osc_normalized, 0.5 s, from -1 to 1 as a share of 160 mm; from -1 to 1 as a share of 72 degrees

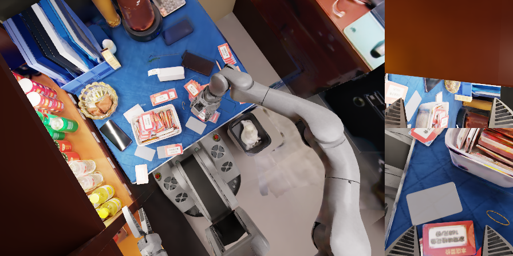R 553 -190 54, -4 30 -95, 98 17 1, 90. L 357 262 220, 92 0 -39, 39 2 92, 119. Camera 432 -63 1080, 8 -6 -100, -56 -83 0

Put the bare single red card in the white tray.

[-0.004, -0.011, -0.021, -0.009, 0.002, 0.039, -0.53, 0.000, 0.000, 0.000, 0.000, 0.000, 0.000, -0.98]
